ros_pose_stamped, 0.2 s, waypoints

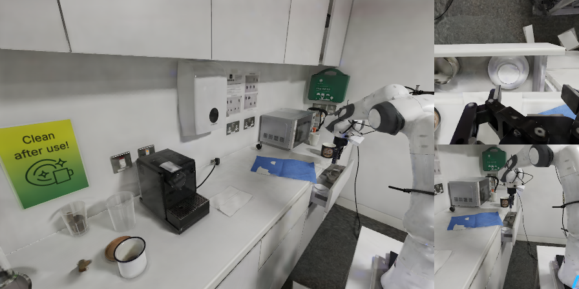R 376 -515 74, 0 1 -100, 2 100 1, 88. Camera 187 778 602, 63 -69 -36, -74 -68 0
pose: {position: {x: 0.3764, y: -0.5147, z: 0.0737}, orientation: {x: -0.012, y: -1.000, z: -0.007, w: 0.002}}
gripper: {position: 0.0876}

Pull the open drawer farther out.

pose: {position: {x: 0.3762, y: -0.5314, z: 0.0331}, orientation: {x: -0.011, y: -1.000, z: 0.002, w: 0.001}}
